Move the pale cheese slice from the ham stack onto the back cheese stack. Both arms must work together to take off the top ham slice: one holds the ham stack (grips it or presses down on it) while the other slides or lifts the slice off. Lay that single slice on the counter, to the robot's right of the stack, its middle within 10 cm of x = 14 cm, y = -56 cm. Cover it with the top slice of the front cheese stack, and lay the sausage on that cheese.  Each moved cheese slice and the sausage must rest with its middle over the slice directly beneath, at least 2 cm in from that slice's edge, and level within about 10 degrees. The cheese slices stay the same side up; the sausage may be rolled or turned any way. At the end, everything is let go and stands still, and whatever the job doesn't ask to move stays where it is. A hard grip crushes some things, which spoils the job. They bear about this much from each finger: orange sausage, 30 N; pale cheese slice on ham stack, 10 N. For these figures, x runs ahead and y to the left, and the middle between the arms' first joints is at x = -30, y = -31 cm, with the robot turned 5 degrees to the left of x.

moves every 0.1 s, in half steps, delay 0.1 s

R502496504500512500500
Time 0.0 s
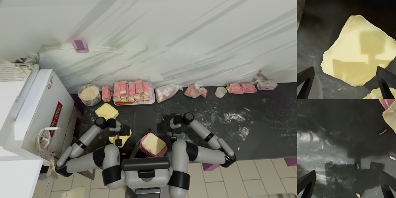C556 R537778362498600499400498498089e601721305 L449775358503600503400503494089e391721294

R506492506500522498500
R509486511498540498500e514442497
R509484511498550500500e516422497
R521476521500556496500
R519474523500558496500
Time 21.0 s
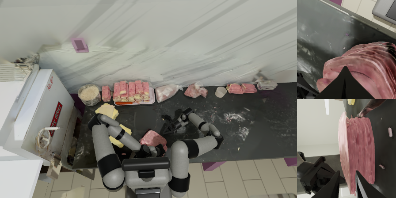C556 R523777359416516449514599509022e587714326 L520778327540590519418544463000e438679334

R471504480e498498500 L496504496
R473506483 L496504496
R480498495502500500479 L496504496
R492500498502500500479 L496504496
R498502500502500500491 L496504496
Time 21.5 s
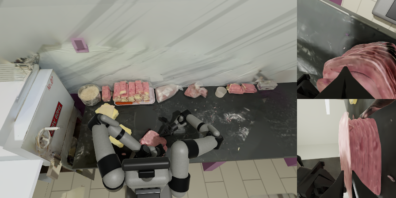C556 R518777355416516449513599508006e587714325 L520778327540590519418544463000e438679334

R498502498 L496504496
R496502498 L496504496
R496502498 L496504496
R498504500 L496504496
L496504496
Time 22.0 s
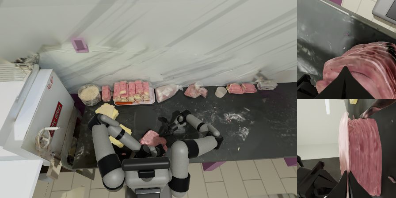C556 R517777355416516449513599509002e587714325 L520778327540590519418544463000e438679334

R500486500 L496504496
R500470500 L496504496
R500458500 L496504496
R506456504 L496504496
R506470502 L496504496
R504488502 L496504496
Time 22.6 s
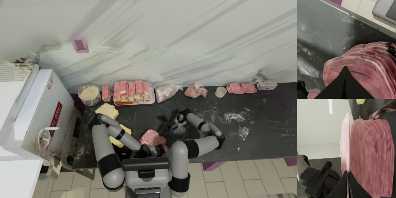C556 R516770355416515448512599509002e588711325 L520778327540590519418544463000e438679334

R502498500 L496504496
L496504496
L496504496
L496504496
L498504496
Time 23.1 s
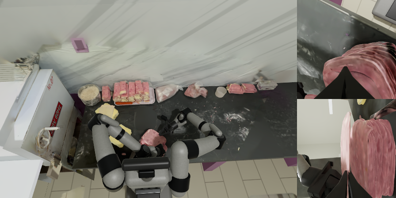C556 R516770355416516449512599509001e589711324 L520778327540590519418544463000e438679334

L498504496
L498504498
L496502498
L498502498
L498504498
L498504498
R521498515500510498500 L496486494
R541498528500520496500 L496470492
R577500550502538492500 L482452499
R601506566503550490500 L469444514
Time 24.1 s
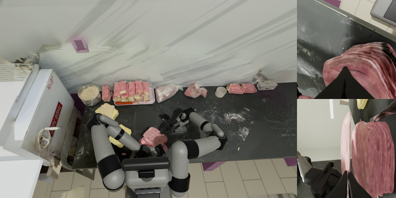C556 R520768359412516456514599508001e591708322 L519775325539590517418543463000e436676331

R616520572503558486500 L434434534
R614528572503560484500 L413424547
R606538570501562482500 L398426567502494502500
R604548570499562480500 L394434574500492502500
R593550561497556482500 L393448584498490502500
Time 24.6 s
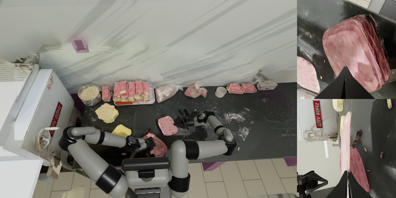C556 R544771376403526500526597500001e596703315 L505761331540591514417542463000e420659308

R581550552497550484500 L393460586496488502500
R552544531499532488500 L399472587492488502500
R531538516498518492500 L403478587490490499500
R514534503498508496500 L403484589490488501500
R508534500 L403490583486488501500
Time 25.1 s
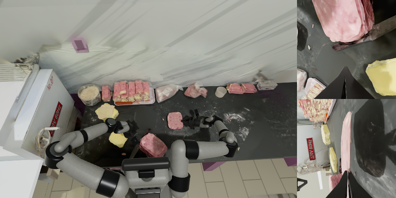C556 R561780388413537533535593487001e597703312 L476752355537592512420538453000e411659292

R500524498500500500514 L405488581486490499500
R498514498500500500512 L405492581486490499500e484534541
R500504502502502500509 L410496579484490501500e485538549
R502504502 L408498579484490499500
R502514502500500496500 L404500577484490501500
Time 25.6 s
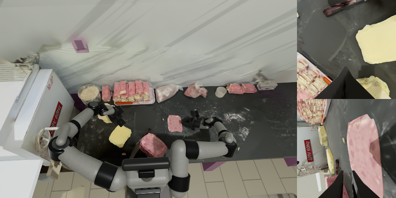C556 R561783388414538534535593486012e597705313 L451747378536593506425532442000e409665301

R504526500499500490500 L412498577484490499500
R504536498495500486500 L437498563488494499500
R504538498495500486500 L452506543490496499500
R502536496495500488500 L481508517494500500500
R502534498495500488500 L500506506
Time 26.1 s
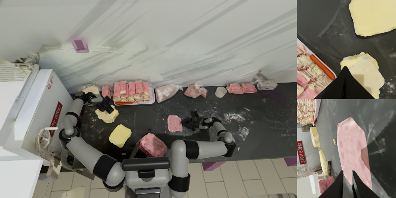C556 R562788388417545532542589484012e597706314 L432745394535594499430526433000e411674315

R514522495497500490500 L506502498
R523510491
R531506488
R533502488
R535500486
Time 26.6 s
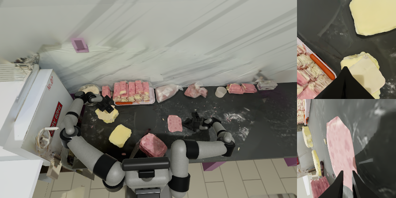C556 R565792387419550531547587483012e596707314 L432746394536593499430526433000e411675316

R533502484
R521502489
R510504493
R502502496
R502502496
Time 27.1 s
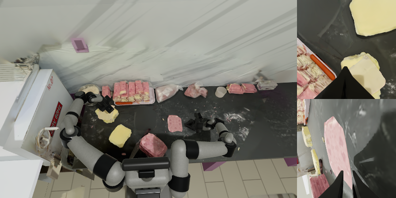C556 R570792385419550531547587483012e597706313 L432746394536593499430526434000e411675316

R502502496
R502502496
R502502496
R502502498
hold
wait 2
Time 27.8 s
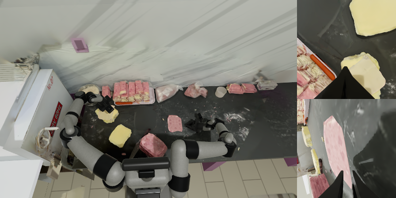C556 R570792384419550531547587482012e597706313 L432746394536593499430526434000e411675316

hold
R496478500
R494456500
R472434502500494498488
R447422511502486496488
R407436515502474494500
R385460518501468490500
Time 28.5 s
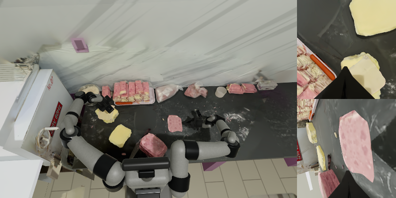C556 R564780385418551527549586485000e597700312 L432746394536593499430526434000e411675316

R363474517500462492500
R353472514500460496500
R359474510500462494500
R363478507502464492500
R360482498502466494500
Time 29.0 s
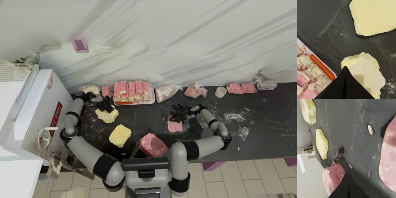C556 R533774387418557501557582500000e590702323 L432746394536593499430526434000e411675316

R360486490500466494500
R363492481500466494500e443528555
R365494481502470494500e437528553
R365500473502472496500
R366504467502472496500
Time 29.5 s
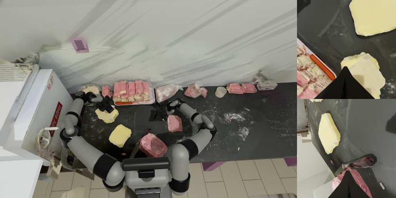C556 R500772384423560480558580516000e576708336 L432746394536593499430526434000e411675316

R367502469504472496500
R367500471504472496500
R368502465504472496500
R372504465504472496500
R397502470502476496500e401490525
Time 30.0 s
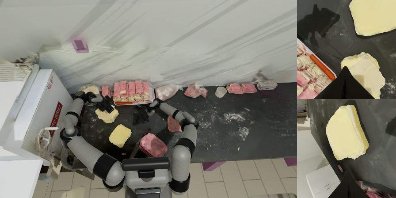C556 R468774376431562464555578529000e556713346 L432746394536593499430526434000e411675316

R421500478502482496500e417482518
R456492490504490498500
R484494499
hold
hold
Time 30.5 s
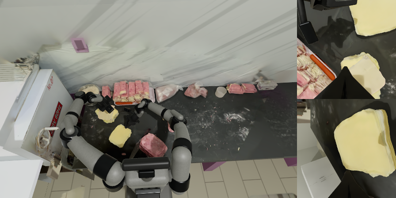C556 R455774371436564457553577536000e542713349 L432746394536593499430526434000e411675316

hold
R488514493500502500500
R475526487500506502500
R461546478500508502500
R454556469498508502500
R454550469498506504500
R461542476498506504500
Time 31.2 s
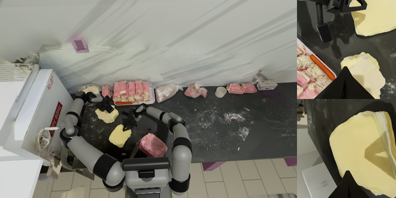C556 R448783368432562460553578532000e540717348 L432746394536593499430526434000e411675316

R481534489e482508497
R490526493e484498499
R494516500
R492510506
R498506508
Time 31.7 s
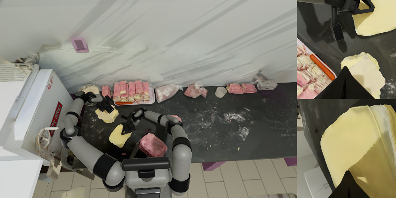C556 R446790365432561461554579530000e537720347 L432746394536593499430526434000e411675316

R503504512
R509502515
R511504515
R513504513
R513504513
